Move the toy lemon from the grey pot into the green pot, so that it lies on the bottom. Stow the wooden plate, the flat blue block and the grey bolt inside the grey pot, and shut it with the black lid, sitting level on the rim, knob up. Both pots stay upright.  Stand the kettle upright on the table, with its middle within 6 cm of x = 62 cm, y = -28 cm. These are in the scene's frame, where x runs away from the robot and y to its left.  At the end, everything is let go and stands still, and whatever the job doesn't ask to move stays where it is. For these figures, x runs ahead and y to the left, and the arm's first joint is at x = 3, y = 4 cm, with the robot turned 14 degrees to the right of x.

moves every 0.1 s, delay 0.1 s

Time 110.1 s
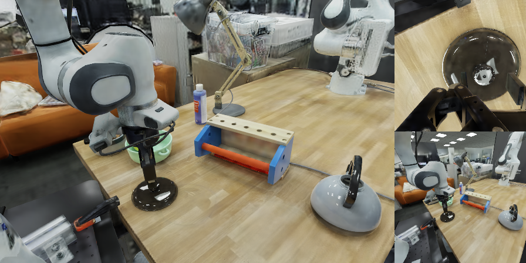C529 R467601370500600501474499596053e436437328

R502519502
R503518503
R503515504
R503512505
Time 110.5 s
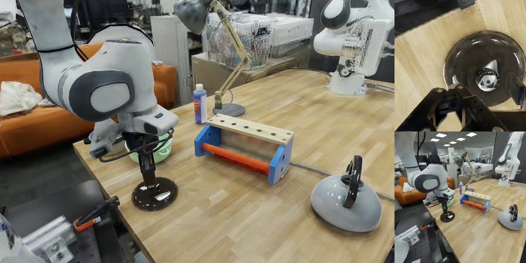C529 R467604369500600501474499596053e438439330

R503510505
R503509505
R503508505
R503508505
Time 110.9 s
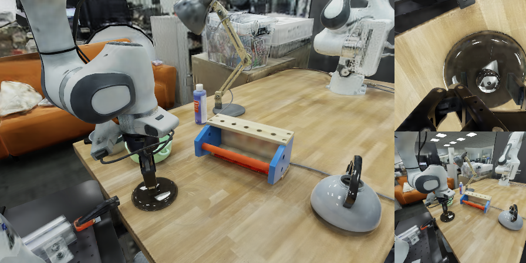C529 R467604369500600501474499596053e439439332

R503507504
R502506503
R501504501
hold
